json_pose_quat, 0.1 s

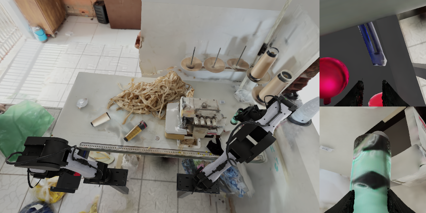R 312 -416 160, 39 42 -82, -71 70 2, 28. L 72 420 -53, 46 -15 -87, -31 -95 1, 22. Camera -138 -25 926, 53 1 -85, 7 -100 3
{"right": {"position": [0.312, -0.416, 0.160], "rotation": [0.275, -0.367, 0.880, 0.124], "gripper": 0.028}, "left": {"position": [0.072, 0.420, -0.053], "rotation": [0.042, 0.956, -0.150, 0.247], "gripper": 0.022}}

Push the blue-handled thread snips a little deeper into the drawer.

{"right": {"gripper": 0.000}, "left": {"position": [0.077, 0.418, -0.052], "rotation": [0.048, 0.952, -0.155, 0.259]}}
